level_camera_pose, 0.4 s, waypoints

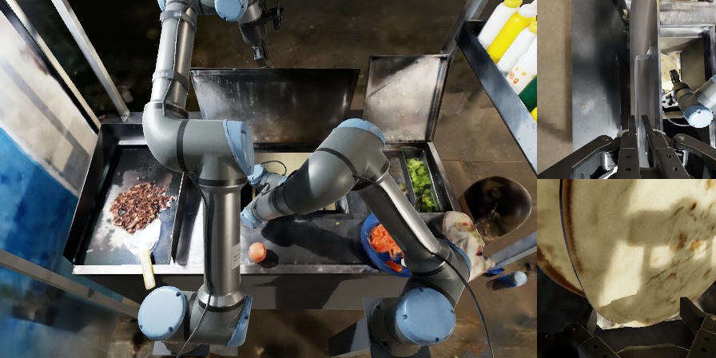R 80 1149 569, 47 88 -13, 84 -39 37, 88. L -20 614 849, 26 96 -9, -1 -9 -100, 9. Camera 1181, -2 83 55, 100 2 0
R520787392547588487584461537088 L495654462526596491499491400009

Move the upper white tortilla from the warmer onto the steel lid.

R521787392548587488583459538088 L495653462526596491499491400008
